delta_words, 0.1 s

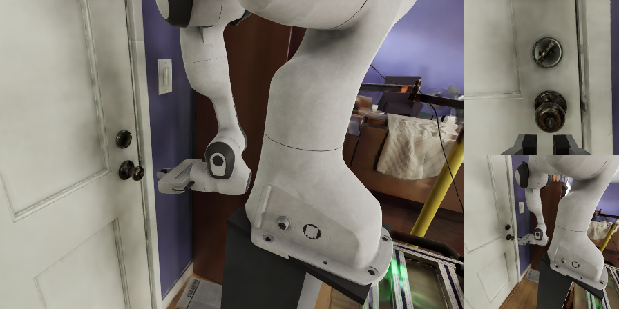R -195 425 744, -96 10 25, 26 8 96, 12. Camera 267, 3 42 91, 100 -7 0

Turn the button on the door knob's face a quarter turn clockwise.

R left 4 down 24 away 3 tipaway 5 cw 4 tipleft 4 close 1
